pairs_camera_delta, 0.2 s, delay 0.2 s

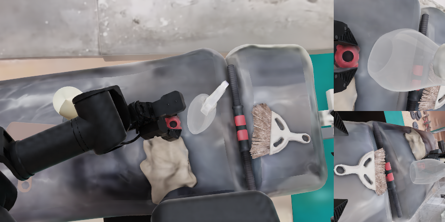R 436 64 1031, -78 10 62, 12 -94 31, 108. L 19 36 1071, 40 7 91, 29 94 -20, 41. Camera 1085, 0 -20 -98

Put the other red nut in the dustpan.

R: position x=+0 y=+0 z=+0 grip=-1 | L: position x=-9 y=+3 z=-28 rotation rx=-0.3 ry=+0.0 rz=+0.0 grip=-41
